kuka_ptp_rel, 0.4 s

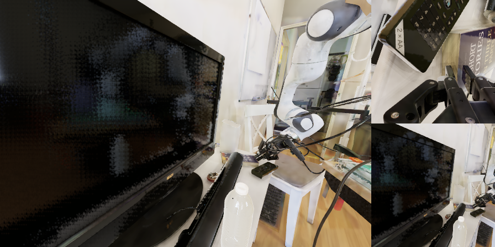R joints -52 54 -19 -116 103 122 -71, 447 287 35, -6 72 -69, -5 69 72, 19. Camera -347 527 403, 94 22 -24, 24 -97 3

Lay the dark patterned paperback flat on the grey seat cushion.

PTP_REL {A1 0.15, A2 0.38, A3 0.06, A4 0.37, A5 0.26, A6 0.04, A7 0.04}
GRIP(19.0)
